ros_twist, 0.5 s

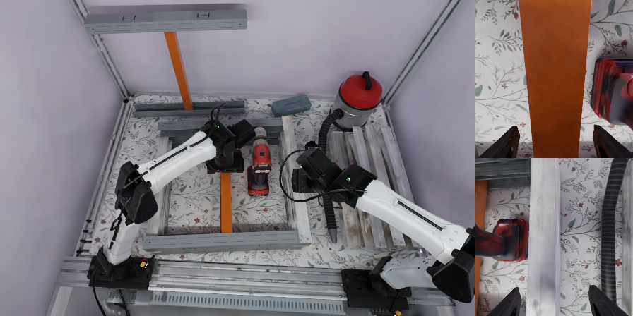R 271 -168 183, 51 14 -85, 12 -99 -10, 69. L 316 82 131, 14 1 -99, 9 -100 1, 71. Camera -99 15 955, 49 3 -87, 5 -100 -1

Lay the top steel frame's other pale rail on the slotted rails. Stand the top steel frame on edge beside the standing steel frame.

right_twist: {linear: {x: -0.002, y: 0.024, z: -0.007}, angular: {x: 0.02, y: -0.02, z: 0.01}}
right_gripper: {position: 0.069}
left_twist: {linear: {x: 0.000, y: 0.000, z: 0.000}, angular: {x: 0.00, y: 0.00, z: 0.00}}
left_gripper: {position: 0.068}
